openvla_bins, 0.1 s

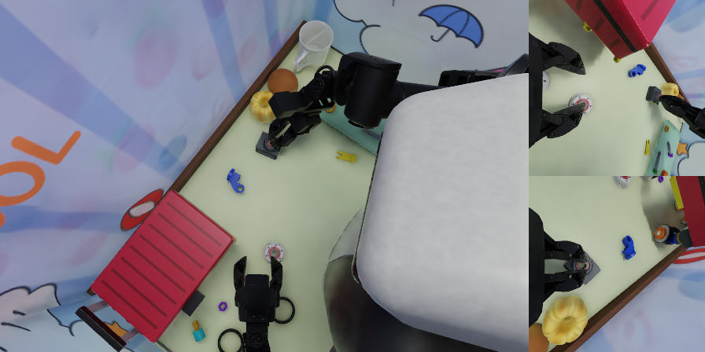R 25 -99 850, -49 38 78, -41 -90 18, 13. L -15 213 777, 1 -48 88, 100 1 0, 59. Camera 871, 0 -21 -98

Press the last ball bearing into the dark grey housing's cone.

128 128 129 128 128 128 35 128 128 128 128 128 128 166
